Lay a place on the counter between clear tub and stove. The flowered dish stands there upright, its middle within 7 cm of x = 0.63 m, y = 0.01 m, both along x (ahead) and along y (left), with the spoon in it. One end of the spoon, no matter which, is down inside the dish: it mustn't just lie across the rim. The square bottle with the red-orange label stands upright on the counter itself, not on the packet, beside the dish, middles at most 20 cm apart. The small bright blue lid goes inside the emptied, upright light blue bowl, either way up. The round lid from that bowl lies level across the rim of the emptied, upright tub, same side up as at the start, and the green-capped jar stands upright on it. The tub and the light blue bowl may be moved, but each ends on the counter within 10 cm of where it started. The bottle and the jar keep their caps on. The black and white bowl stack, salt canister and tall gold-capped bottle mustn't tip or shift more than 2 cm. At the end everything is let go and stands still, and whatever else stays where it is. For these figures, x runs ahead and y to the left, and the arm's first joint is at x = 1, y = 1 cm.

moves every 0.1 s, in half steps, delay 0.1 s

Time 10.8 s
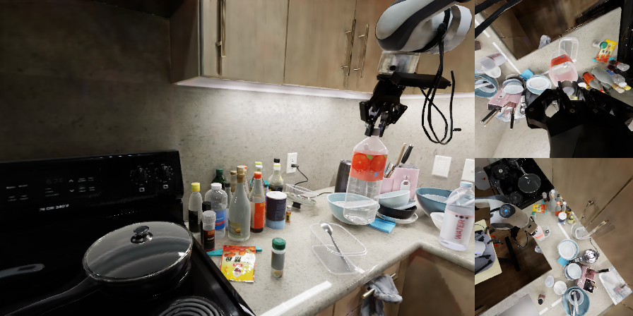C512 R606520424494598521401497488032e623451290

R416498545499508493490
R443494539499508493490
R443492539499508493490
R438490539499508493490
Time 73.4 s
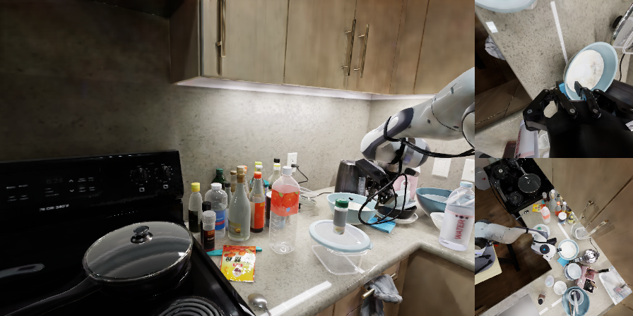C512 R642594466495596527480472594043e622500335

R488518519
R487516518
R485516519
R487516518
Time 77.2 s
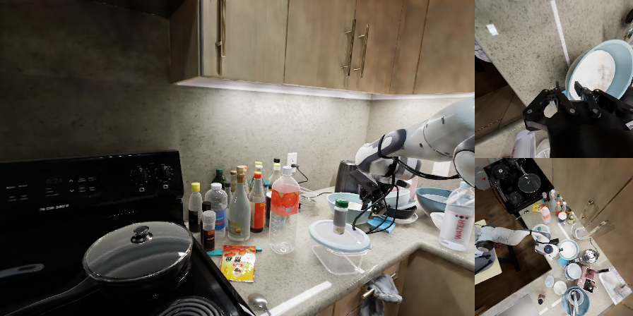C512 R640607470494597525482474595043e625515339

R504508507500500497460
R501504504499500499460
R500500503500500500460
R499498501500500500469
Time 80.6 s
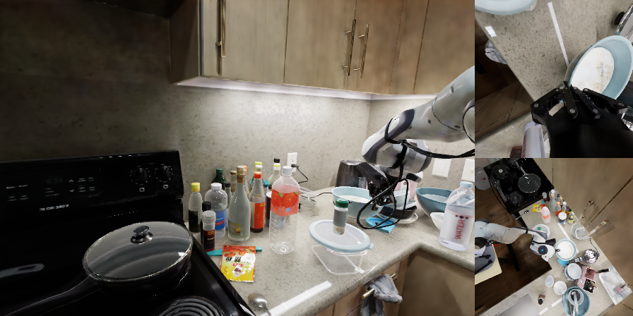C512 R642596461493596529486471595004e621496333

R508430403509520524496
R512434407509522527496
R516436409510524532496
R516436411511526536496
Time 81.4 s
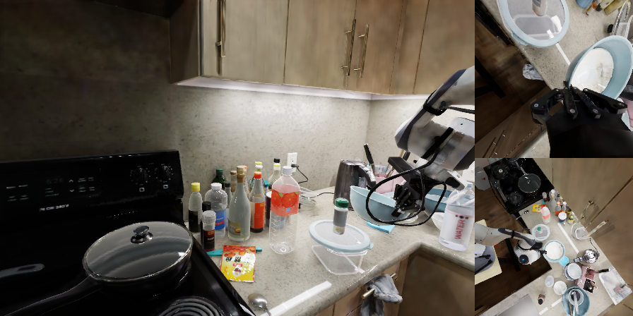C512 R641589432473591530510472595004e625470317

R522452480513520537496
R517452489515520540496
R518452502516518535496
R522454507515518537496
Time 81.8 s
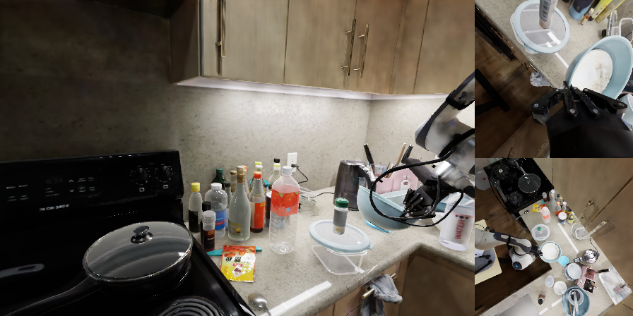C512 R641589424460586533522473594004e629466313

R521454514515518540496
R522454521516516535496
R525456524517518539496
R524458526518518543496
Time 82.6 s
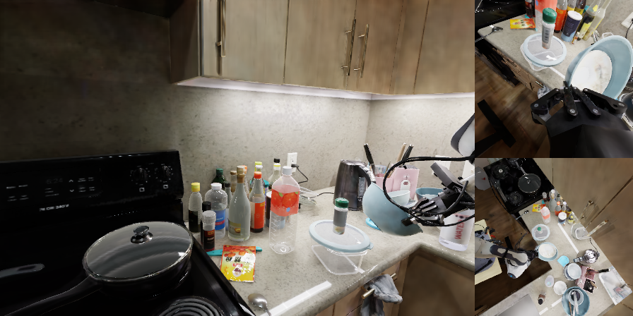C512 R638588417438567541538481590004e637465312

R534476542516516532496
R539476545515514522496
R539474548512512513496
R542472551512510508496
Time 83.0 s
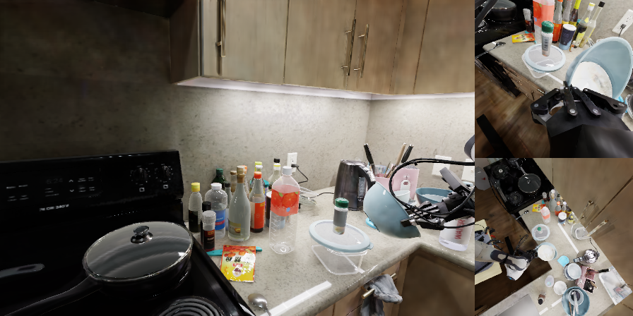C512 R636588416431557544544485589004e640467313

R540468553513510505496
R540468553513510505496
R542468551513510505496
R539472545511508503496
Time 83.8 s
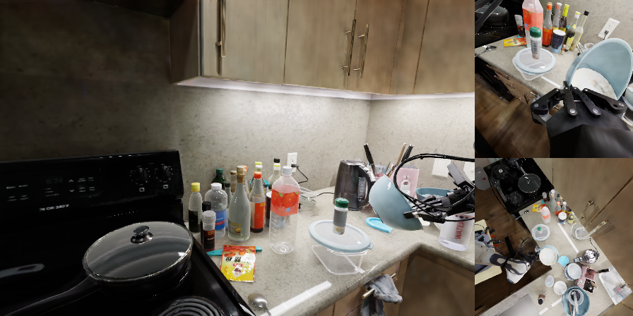C512 R642584422432552551549481585004e642468314

R493504498
R494500497
R496498498
R496496498
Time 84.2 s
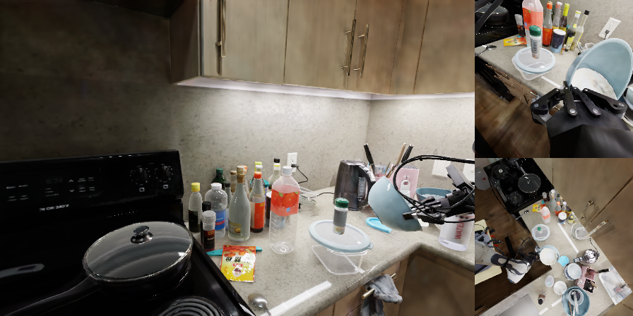C512 R642585423431552550549481585004e643469315

R499496499
hold
R503496497
R503496497
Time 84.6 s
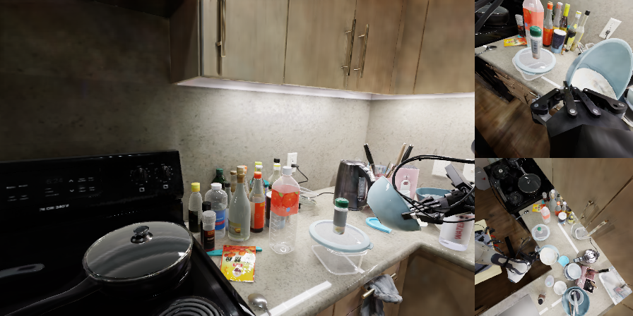C512 R641585423431552550548481586004e642469315

R503496497
hold
R499496499
R499496499
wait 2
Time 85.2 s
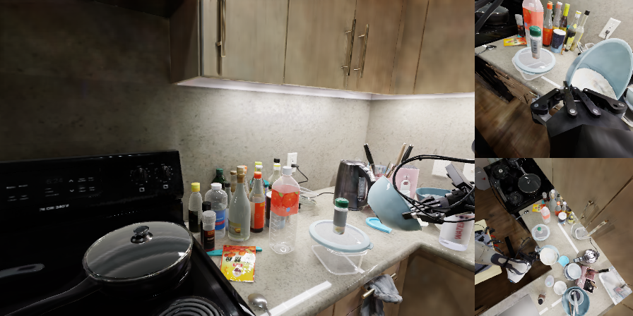C512 R642584423431552550548481585004e642469315

hold
R500502497
R499502496
R499502496
R500506497498500491496
R501510499495500483496
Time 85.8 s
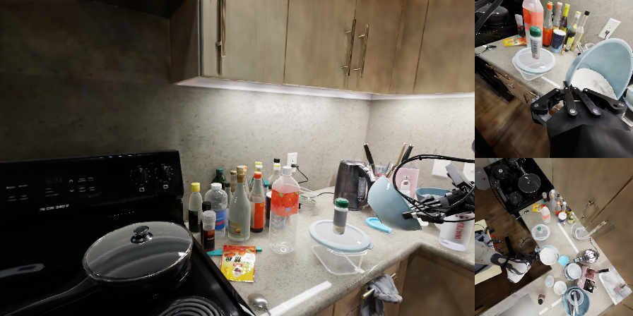C512 R642584423432553551548481585004e642468315

R501516499493500469496
R499520496490498460496
R499522493486496453496
R500522492485496448496
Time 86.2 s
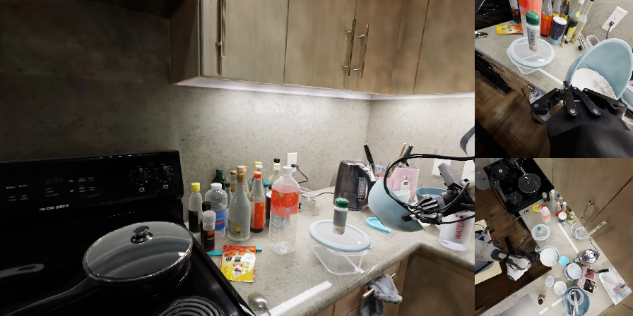C512 R642587424441563550547476585004e638467314

R503524492484496447496
R506524492485496446496
R507530493485496446496
R510534496485498446496
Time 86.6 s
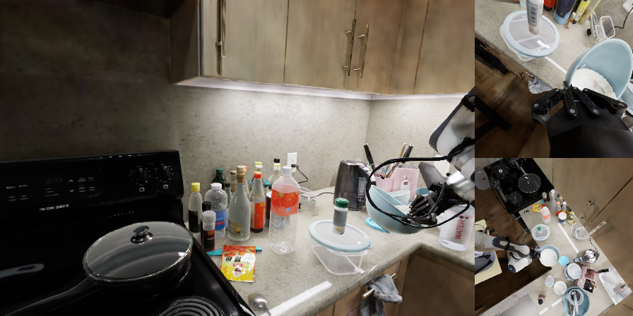C512 R642591423460580545539471587004e630465313

R509544498486498450496
R510550502488498454496
R513546505490496466496
R515548508493496471496
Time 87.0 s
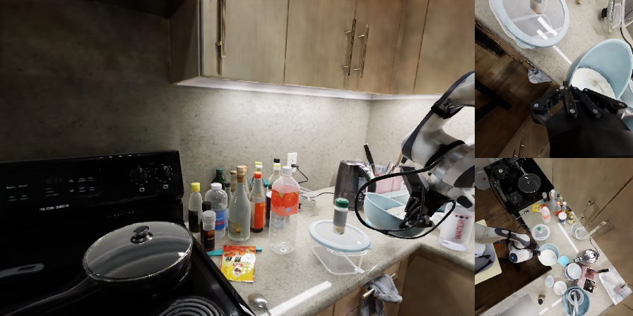C512 R641595422480590540532468589004e623466313

R518546511494496476496
R519542512494498479496
R515534513495498483496
R512530516496498484496
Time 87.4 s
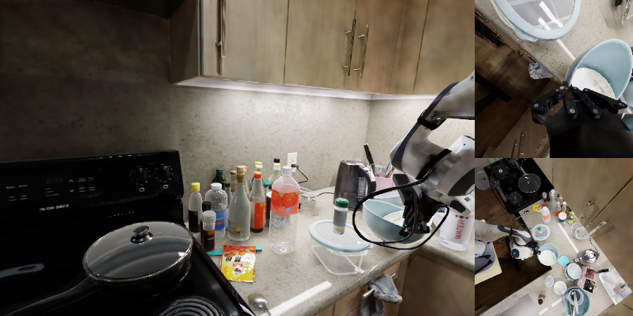C512 R642600421488592537529468590004e619468315

R509528519496496484496
R511524520496496487496
R511526520495496486496
R510528523496496484496
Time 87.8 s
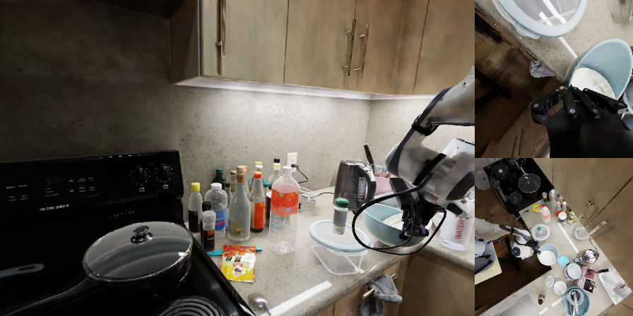C512 R642603420491593535528469591004e617470316

R510526523496496484496
R509522524498496486496
R509518524499496490496
R512514525500496492496
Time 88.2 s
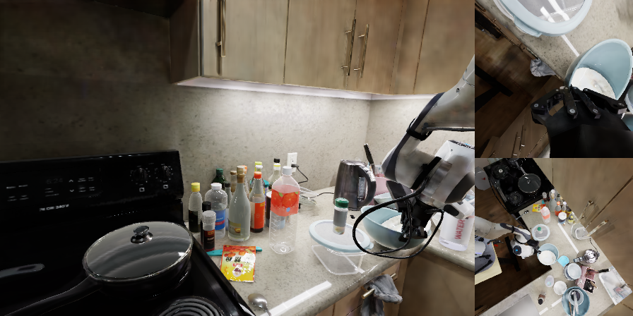C512 R641605420494594533526470592004e615471317

R513512523500498492496
R513510523500498492496
R511510520499498493496
R506510516499498496532
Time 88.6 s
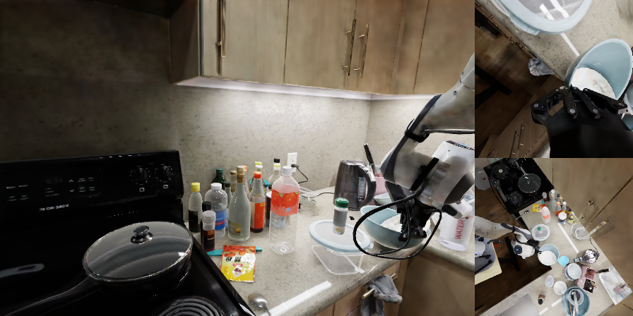C512 R642605421496594533525469592004e614472318

R502508509500498497532
R500504503500500500530
R499506493499500501521
R498508489497500503512
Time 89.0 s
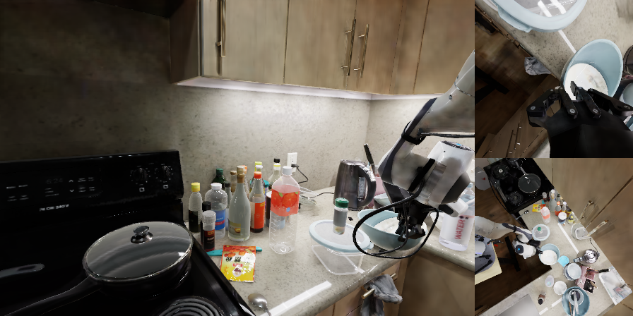C512 R643605424498594534524467591028e614474319

R498510489
R498510489
R498508489
R496504490
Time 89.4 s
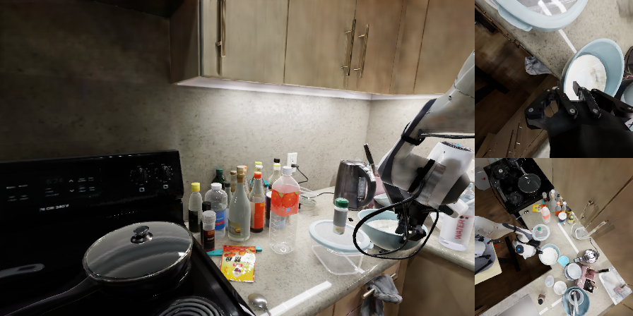C512 R643606424498594534524468592036e614474319

R496502493
R496498496
R497498497
R497496497
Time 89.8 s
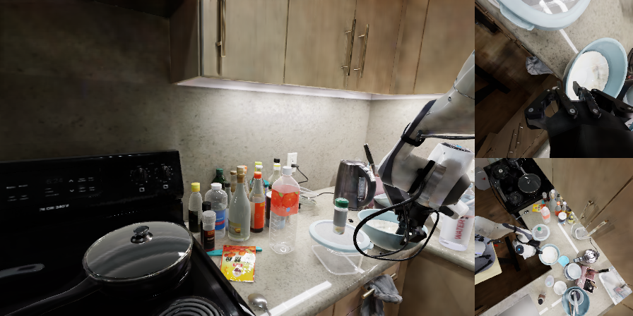C512 R643607423498594533524469592036e614474319

R499496499
R497496500
R497496500
R496494498
R497494500
R497494500
R497496500
hold
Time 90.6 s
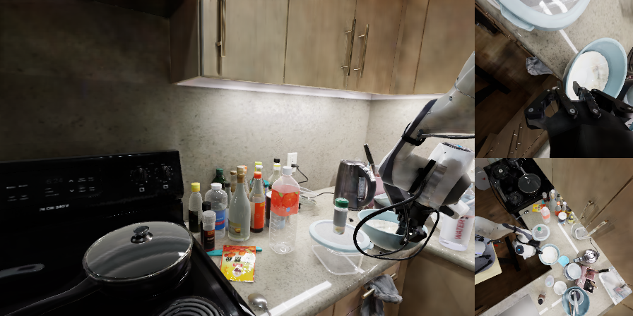C512 R643606423497594533524469592036e614474319

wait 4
R500478492
R502456485
R512438484500486497500
R522426485497472494500
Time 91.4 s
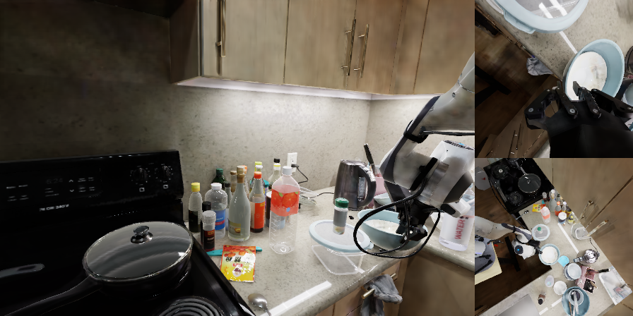C512 R643604422496594533525468592036e615472318

R530438494498458491500
R537456501498450491500
R541474509496446490500
R545486516496446490500
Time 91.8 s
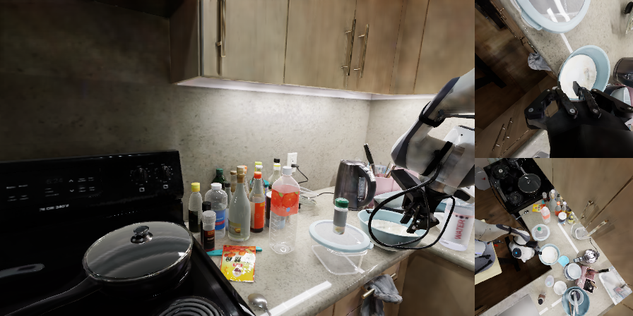C512 R646594422491594532506468595036e619467313

R544492527496444490500
R541494533498444489500
R542498537498444489500
R544506539498444489500
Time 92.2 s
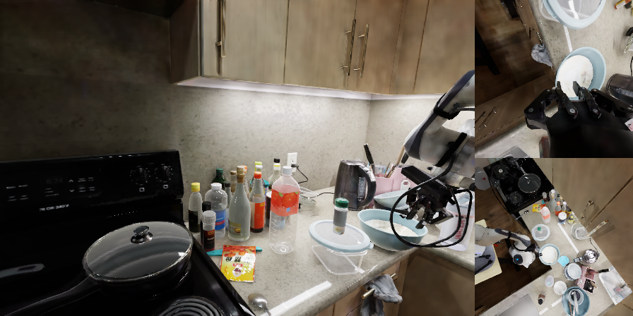C512 R652591423485595529480469593036e624466314

R544514541496444487500
R548520543496446487500
R548526546495446486500
R548530546495446486500
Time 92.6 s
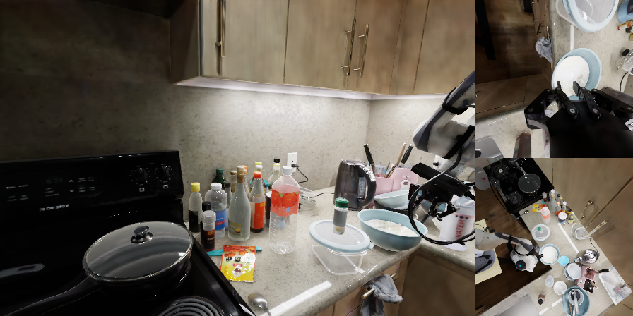C512 R657588426480595525455469583036e629468316

R548532546495444486495
R549534547495444486495
R549536547495444486493
R549538547495444486500
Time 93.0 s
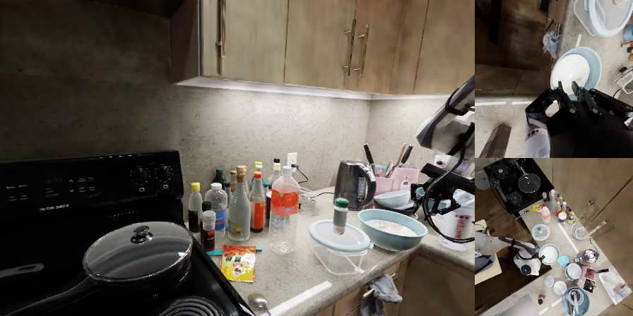C512 R662588430477596519433471568030e633473320

R549540547495446486495
R546542544496450487500
R539542540496460487500
R535542535495466488500
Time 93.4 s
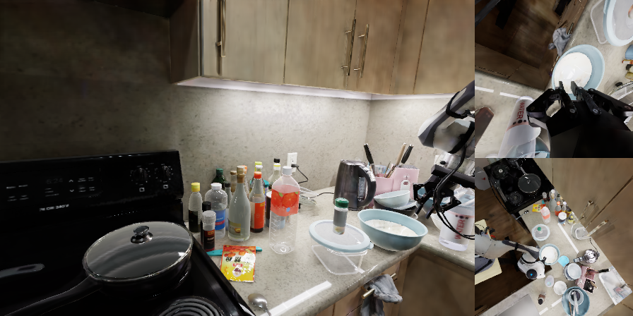C512 R667589434476596513417472548025e638479325

R530540532495470488500
R527538529495472488500
R527536527495474488500
R527536527495474488500
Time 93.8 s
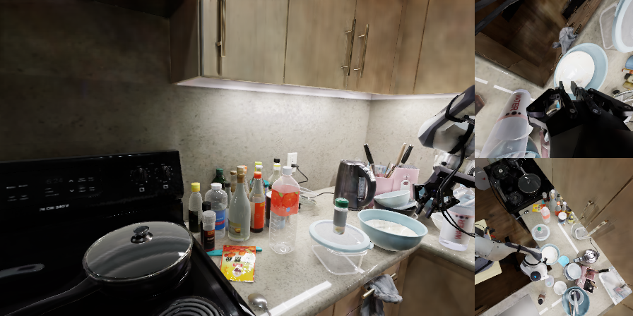C512 R669590437475596510410474536025e641485328

R529536525495474488500
R523536522495482488500
R519536518496488490500
R515536513496492490500
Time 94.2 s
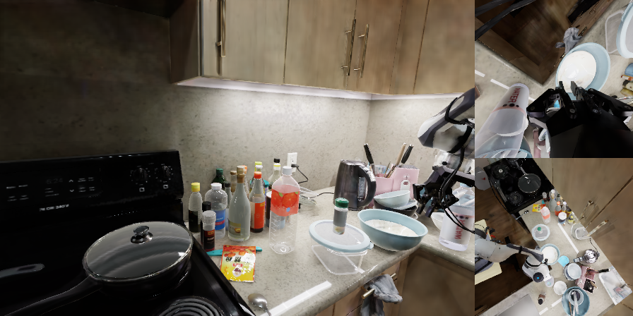C512 R672591439476597507407475527025e642488329

R511534509495494491500
R511532509495496491500
R510532507495496491500
R508528509496498493500
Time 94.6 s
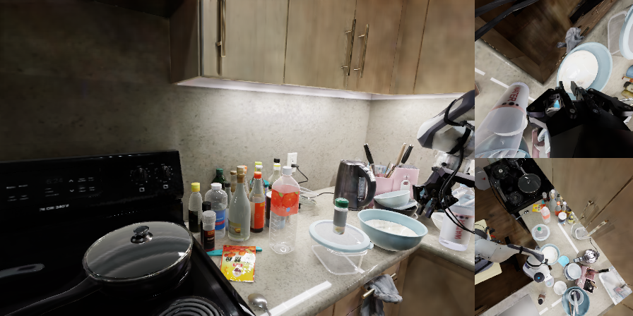C512 R672592439477597506406476525025e643490330

R505520509497500494500
R504508507
R501498504
R501494501
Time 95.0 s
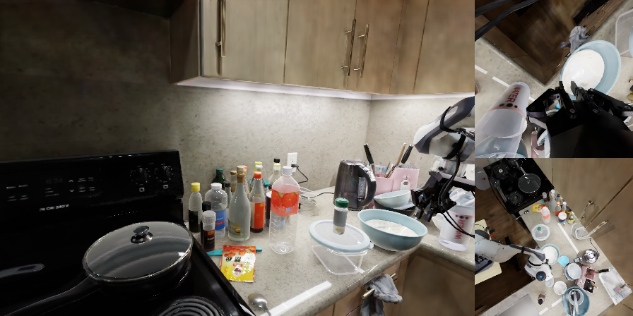C512 R673596440479598505405479524025e643493332

R499494499
R499496496
R500498494
R499498493
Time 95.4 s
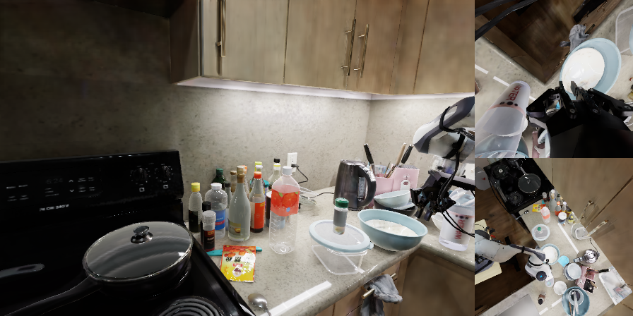C512 R673595441480598505405479525025e643494332

R499498493
R500498494
R500498494
R499498496
R499498496
R496498496
R496498496
R492496491500508500500
R488496487500516500500
R480494478503530500500
R474492475504542502500
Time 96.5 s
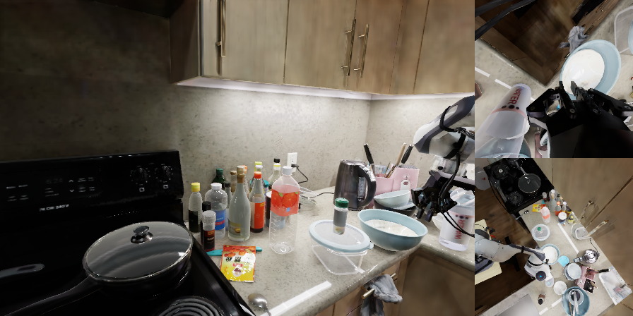C512 R673595439480598504406480529025e642492331

R467492468504550502500
R463490463506554503500
R462488462507556502500
R462488459508558503500
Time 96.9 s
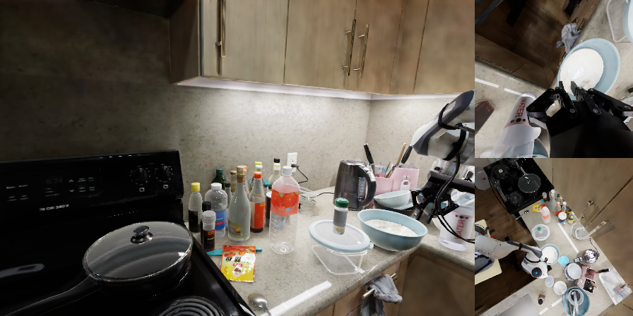C512 R669595435483598509415481550025e637485328

R462490459508558503506
R463490460507558505506
R463492463506558503507
R463492469507558502500
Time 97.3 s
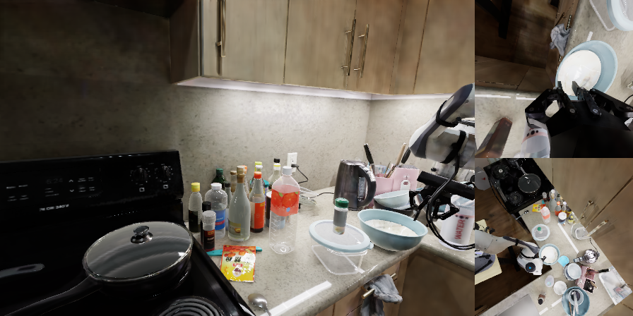C512 R664595430486598515433480571031e631477323

R463494472507560502500
R460494474507560502500
R461496476507558502500
R463496480508558503500
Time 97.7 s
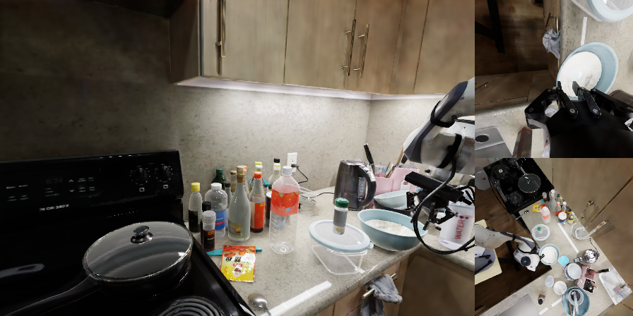C512 R658595425491598519455479587033e625472319

R462496483508558503500
R464496484508558503500
R464498487508558500505
R465498492508554500505
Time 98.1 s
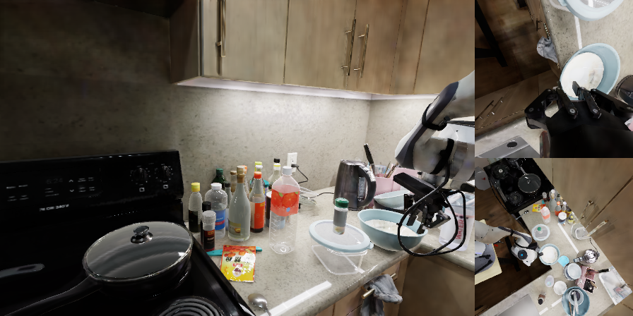C512 R652596422496598521482478596034e619470316

R473496498508542500500
R479496501507536502500
R487494504507530502500
R490492507507528502500
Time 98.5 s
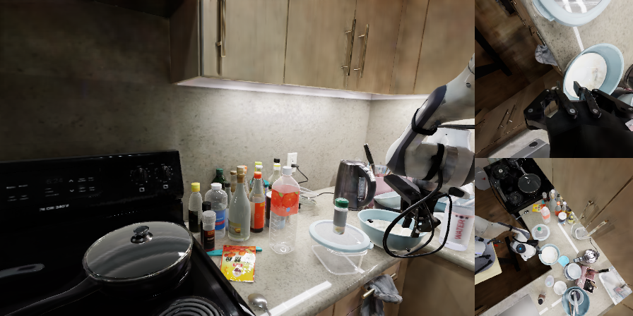C512 R646597419502597522502478597038e613469314

R488494508508528500500
R491494511508520500500
R490496509508520500500
R490496509507520502500
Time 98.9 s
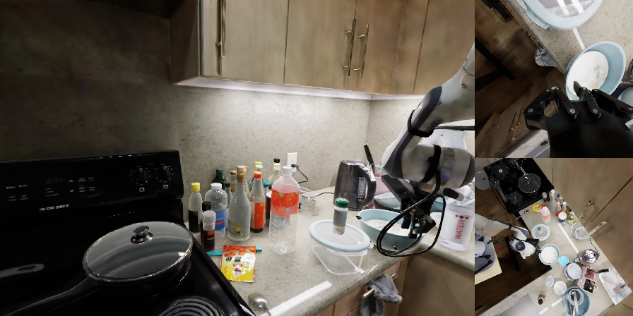C512 R644598418504597523513477596038e610469313

R495494513506518500500
R498494515507512499500
R501494518507506499500
R503496519507504499500
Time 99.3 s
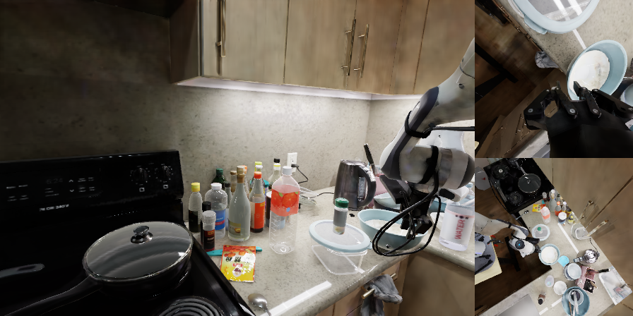C512 R643598417505597522520477595038e609469312

R505496520507504499500
R505494520507504499500
R502496517
R501498513
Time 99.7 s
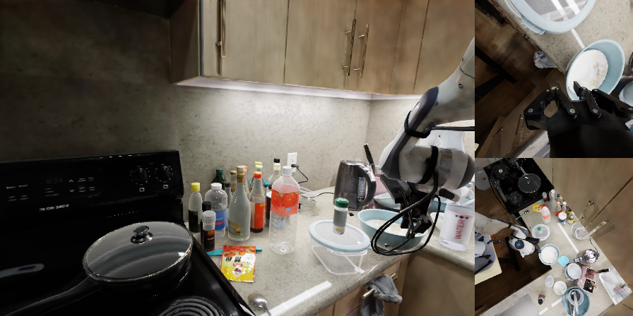C512 R643597418505597524521475595038e608469312

R501502510
R501502507
R501504507
R503502506
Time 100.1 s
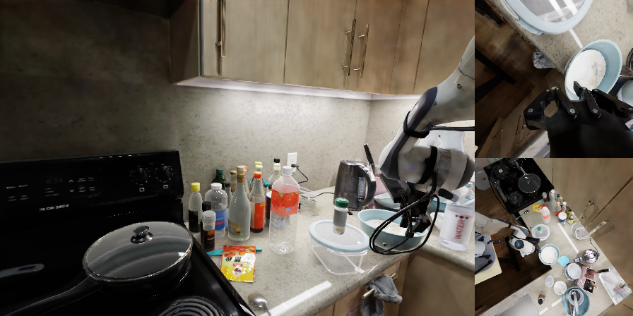C512 R643597419506597525522474594038e608469312

R501502504
hold
hold
hold
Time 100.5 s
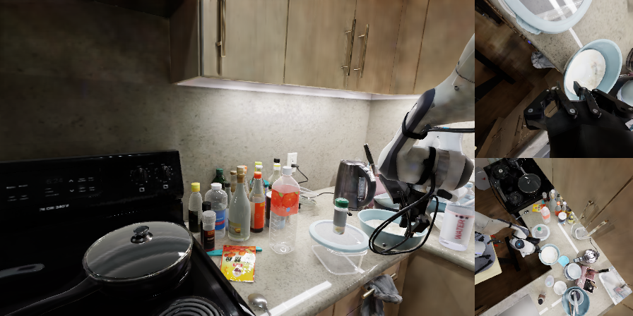C512 R643597419506597525522474594038e608470313

hold
R500512503
R498528507
R500526508
R500534511
R501534513
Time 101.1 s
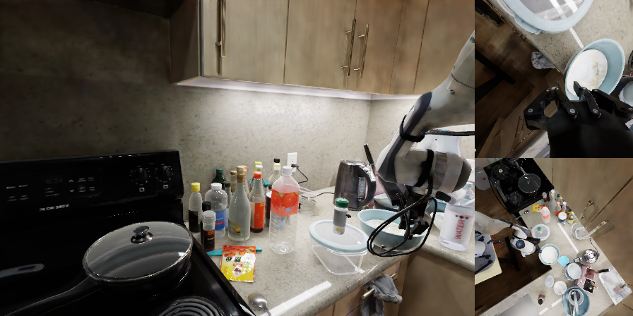C512 R643600420506597525522474594038e607471314

R501532513
R501526513
R501522513
R500520511
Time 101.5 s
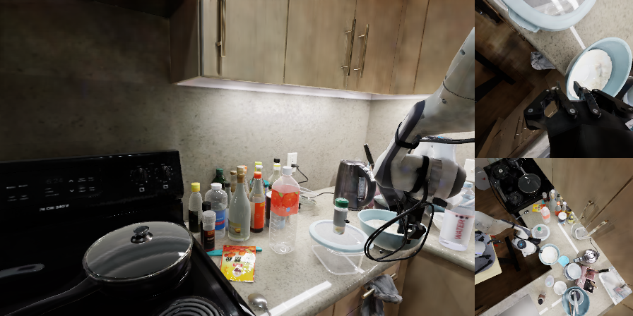C512 R643604421507597525522474594038e606474317

R500520511
R500522511
R500520511
R500514508
